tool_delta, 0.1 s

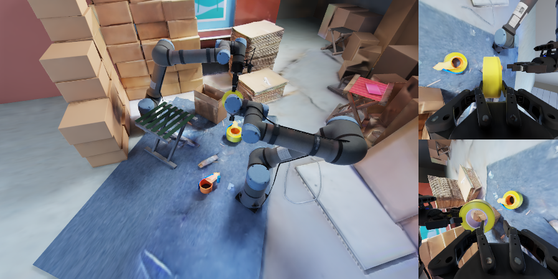R 146 679 919, 14 65 75, -13 76 -63, 48. L 159 650 1074, -13 73 -67, -19 -68 -71, 46. Camera 1034, 0 71 70, 100 0 0

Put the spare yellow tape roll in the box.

R500500500500500500501 L443456461524499517460
